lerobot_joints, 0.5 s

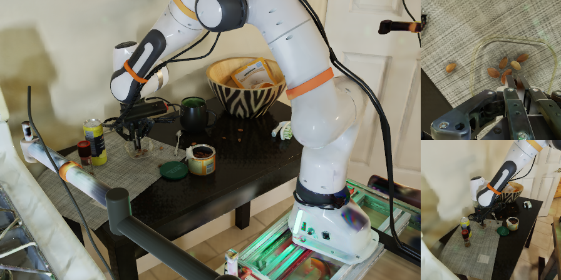R joints 8 38 -1 -105 1 143 26, 636 76 32, -1 -1 -100, 34 94 -1, 10. Camera -450 852 845, 59 -61 -52, -72 -69 0
{"j1.pos": 8.1, "j2.pos": 37.5, "j3.pos": -1.3, "j4.pos": -105.3, "j5.pos": 0.7, "j6.pos": 143.0, "j7.pos": 25.9, "grip.pos": 12}

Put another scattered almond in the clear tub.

{"j1.pos": 7.3, "j2.pos": 37.9, "j3.pos": -0.4, "j4.pos": -104.8, "j5.pos": 0.4, "j6.pos": 143.0, "j7.pos": 25.7, "grip.pos": 0}
